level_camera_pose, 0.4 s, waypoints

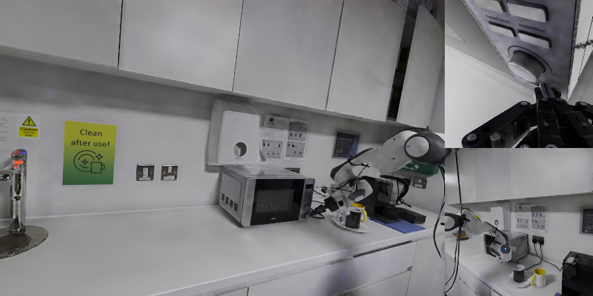R 534 439 1163, -71 66 25, 52 26 81, 0. Camera 484, 1 10 99, 99 -12 0
R633610541429566525552526581000

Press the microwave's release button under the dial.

R633611542429566525553526581000
